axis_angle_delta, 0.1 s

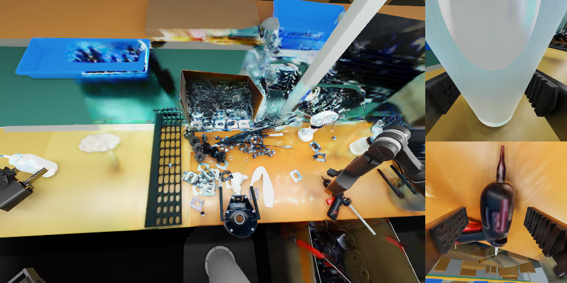R 401 -427 35, -20 -15 -97, 58 -81 0, 70. L 518 729 66, 79 -56 -27, -58 -82 0, 60. Camera 323 120 735, 38 -7 -92, -5 -100 6

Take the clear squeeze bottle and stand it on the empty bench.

right position: -0.4 -0.3 -1.3; rotation: -0.45 0.87 0.20 0.3; gripper: 6.3
left position: 0.0 0.0 -0.5; rotation: -0.51 0.68 -0.53 0.2; gripper: 2.6
